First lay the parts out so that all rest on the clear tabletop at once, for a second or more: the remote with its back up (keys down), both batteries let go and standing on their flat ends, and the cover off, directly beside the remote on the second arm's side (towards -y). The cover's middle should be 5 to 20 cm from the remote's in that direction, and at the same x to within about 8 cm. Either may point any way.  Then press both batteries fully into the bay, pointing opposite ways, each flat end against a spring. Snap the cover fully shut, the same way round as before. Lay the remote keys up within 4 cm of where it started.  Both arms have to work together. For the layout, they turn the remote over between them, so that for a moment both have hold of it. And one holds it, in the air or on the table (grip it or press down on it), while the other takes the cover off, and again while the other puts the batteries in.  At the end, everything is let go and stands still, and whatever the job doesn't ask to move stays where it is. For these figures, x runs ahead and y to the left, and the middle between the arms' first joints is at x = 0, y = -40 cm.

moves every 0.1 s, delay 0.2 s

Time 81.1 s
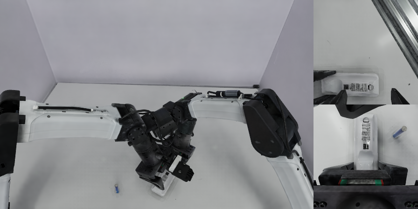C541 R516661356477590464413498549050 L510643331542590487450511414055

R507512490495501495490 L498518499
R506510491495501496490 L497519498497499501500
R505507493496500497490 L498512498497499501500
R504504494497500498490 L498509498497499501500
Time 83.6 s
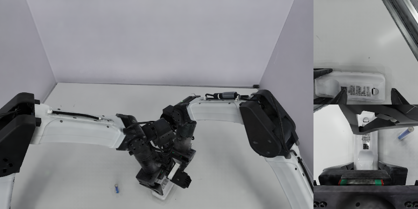C541 R517663353478589459414502550050 L509653332541590487451510413055

L501498501
L501498501
L502498501
L501498501
R501503501 L501498501
R501505501 L501498501
R501505501
R501505501 L501499501
R501505501 L501499501
R501505501
R502505501 L501499501
R501505501
R501505501 L501499500
R501505501 L501499500
R501505501
R501505501
R501505501
R501505501
R501505501
R501505501 L501501506
R501505501 L500504510500501500500
R501505501 L500505513
R501505501 L499508513
R501505501 L497512510499503501500
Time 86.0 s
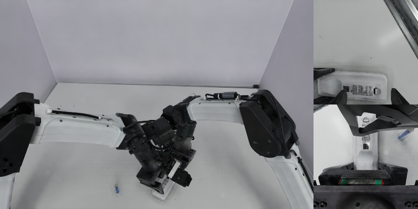C541 R517663353478589459414502550050 L510652333543590488452512413055

R501505501 L497512504499503502500
R501505501 L498513501499503501500
R501505501 L499513500499503501500
R502505501 L499515500
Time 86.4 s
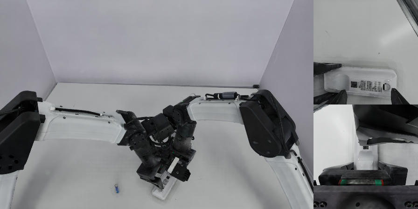C541 R517663353478589459414502550050 L509653337543590489452512413055

R501505501 L498515499498502501500
R501505501 L497514499498502502500
R501505501 L496512498
R501505501 L496511498498502502500
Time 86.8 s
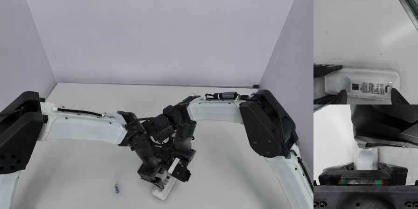C541 R517663353478589459414502550050 L510654337543589489451513414055

R501505501 L496511498498502502500
R501505501 L496511498498501502500
R501505501 L496510498
R501505501 L496507498
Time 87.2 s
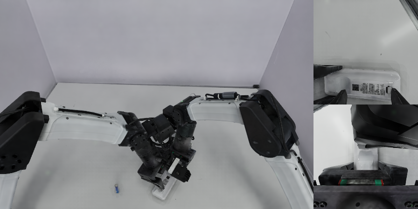C541 R517663353478589459414502550050 L510654337543590489451513414055

R501505501 L497504498
R501505501 L497503498
R501505501 L498502499
R501505501
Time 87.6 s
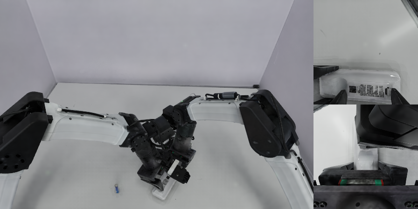C541 R517663353478589459414502550050 L510656337542590487450511414055

R501505501
R501505501
R501505501 L500500498
R501505501 L500500496500501500500
R501505501 L500500496
R501505501 L501498496
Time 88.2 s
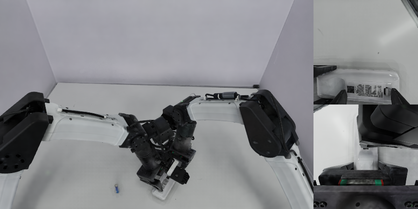C541 R517663353478589459414502550050 L509657337542590487450511414055

R501505501 L502498497
R501505501 L502498497
R501505501 L502498497
R501505501 L502498497
R501505501 L501498498
R501505501 L501498499
R501505501 L501498499
R501505501 L501498499
R501505501 L501498499
R501505501 L501498499
R501505501 L501498499
R501505501 L501498499
R501505501 L501498500
R501505501
R501505501 L500498501
R501505501
R501505501 L500502501
R501505501 L500505501
R501505501 L500509500
R501505501 L500512500
R502505501 L498512501
R501505501 L498511503
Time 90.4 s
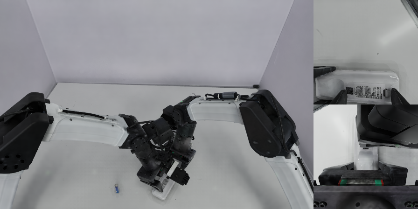C541 R517663353478589459414502550050 L509657336542590487450511414055

R501505501 L499508505
R501505501 L500507507
R501505501 L501506507
R501505501 L503505508
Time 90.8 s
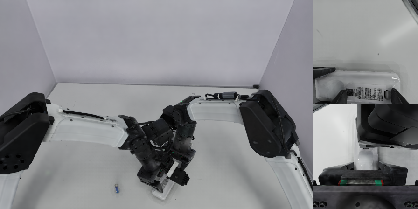C541 R517663353478589459414502550050 L510658336543590487450512414055

R501505501 L503504509
R501505501 L501504508
R501505501 L498506507499498502500
R501505501 L497507505499498503500
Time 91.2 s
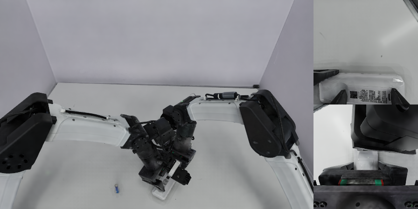C541 R517663353478589459414502550050 L511657337543589488449513415055

R501505501 L497507505499498503500
R501505501 L497507505499498503500
R501505501 L497507505499498502500
R501505501 L497507505
R501505501 L497504504
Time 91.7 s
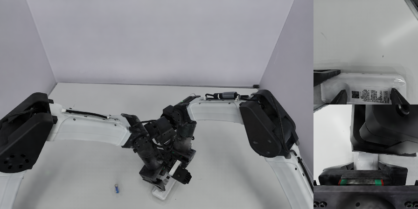C541 R517663353478589459414502550050 L511658338543589487449512415055

R501505501 L498503503
R501505501 L498503502
R501505501 L498503501
R501505501 L499503501
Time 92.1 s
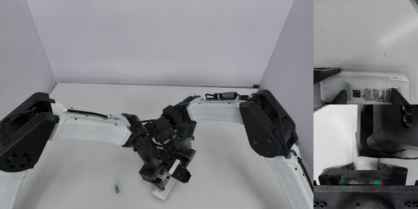C541 R517663353478589459414502550050 L511658339543589487450512414055

R501505501 L499503501
R501505501 L499503501
R501505501 L499502501
R501505501 L499502501
R501505501 L499502500
R501505501 L499502501
R501505501 L499502501
R501505501 L499502500
R501505501 L501496499
R501505501 L502490498500500501500
R501505501 L502490498
R501505501 L502491498
R501505501 L499485493
R501505501 L495479488
R501505501 L496479488
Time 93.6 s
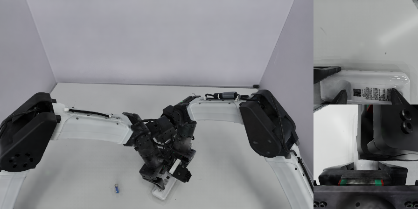C541 R517663353478589459414502550050 L511658339541590487450510414055

R501505501 L496480489
R501505501 L497480491
R501505501 L498480491500501497500
R501505501 L499480491500502497500
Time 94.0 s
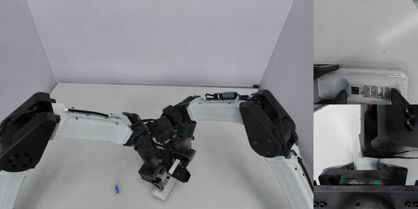C541 R517663353478589459414502550050 L510658339540591487451509414055

R501505501 L499479492501502497500
R501505501 L500480492501502497500
R501505501 L503483494501502496500
R501505501 L503489496501501497500
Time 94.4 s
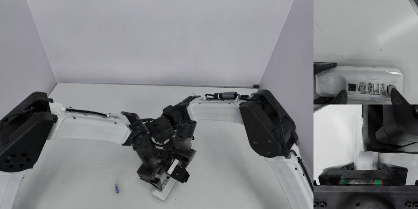C541 R517663353478589459414502550050 L509657338539591487451509414055

R501505501 L502498499
R501505501 L501503500
R501505501 L501504500
R501505501 L502503500
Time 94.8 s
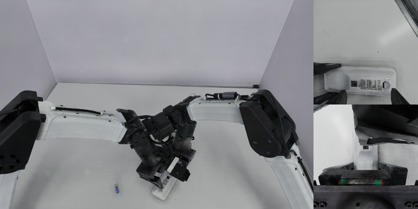C541 R517663353478589459414502550050 L509652337542590488450512414055

R501505501 L502503500
R501505501 L502503501
R501505501 L502503501
R501505501 L502503500
R501505501 L502503500
R501505501 L501503500
R501505501 L501503500
R501505501 L500503500
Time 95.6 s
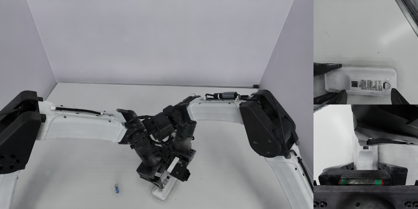C541 R517663353478589459414502550050 L509652337542590488450512414055

R501505501 L500503499
R501505501 L500502500
R501505501
R501505501 L500503499
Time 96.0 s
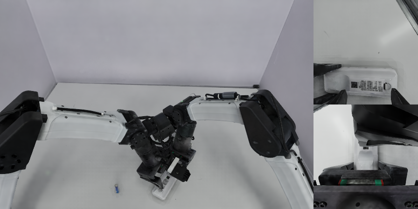C541 R517663353478589459414502550050 L509653337542590488450512414055

R501505501 L500505498499502500500
R501505501 L500508498
R501505501 L499509497
R501505501 L498510498
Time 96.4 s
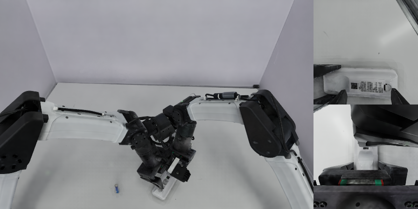C541 R517663353478589459414502550050 L510654337542590487450511414055

R501505501 L498510498
R501505501 L499508499
R501505501 L499506499
R501505501 L499503499
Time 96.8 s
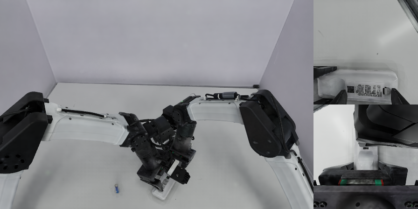C541 R517663353478589459414502550050 L509656336541590486450510414055

R501505501 L499502499
R501505501 L499501499
R501505501 L499501499
R501505501 L498501499
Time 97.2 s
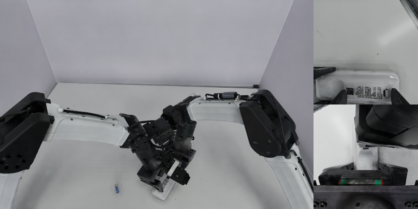C541 R517663353478589459414502550050 L510657336542590486450510414055

R501505501 L499501499
R501505501
R501505501
R501505501
R501505501
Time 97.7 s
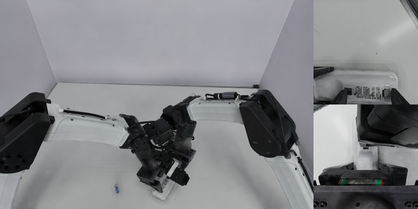C541 R517663353478589459414502550050 L509658336541590486449510414055

R501505501
R501505501
R501505501 L499503502
R501505501 L499506503
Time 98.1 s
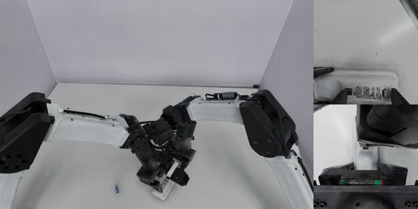C541 R517663353478589459414502550050 L509658336541590486449510415055

R501505501 L499510503
R501505501 L498513503
R501505501 L498511502
R501505501 L498508503
R501505501 L498506503
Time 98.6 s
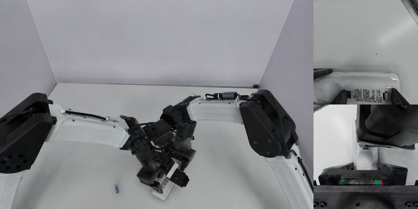C541 R517663353478589459414502550050 L509659336542590486448511415055

R501505501 L500504506
R501505501 L501503507
R501505501 L502502508
R501505501 L504502510
R501505501 L505501512
R501505501 L504501512
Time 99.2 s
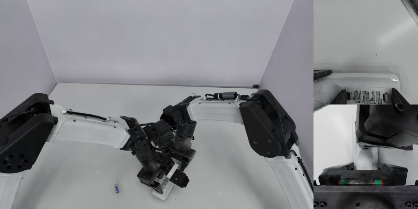C541 R517663353478589459414502550050 L510659336541590485447510416055

R501505501 L504501511
R501505501 L502501510
R501505501 L502501510502498500500
R501505501 L502501510502498500500
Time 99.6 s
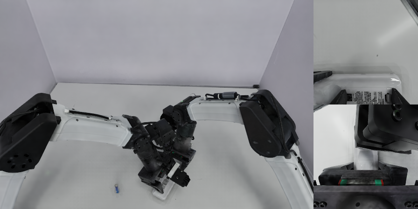C541 R517663353478589459413502550050 L510659336541590484447509416055

R501505501 L502501510502498500500
R501505501 L502501509
R501505501 L502501509502498499500
R501505501 L502500508503498499500
R501505501 L502500508503498499500
R501505501 L502500508503498499500
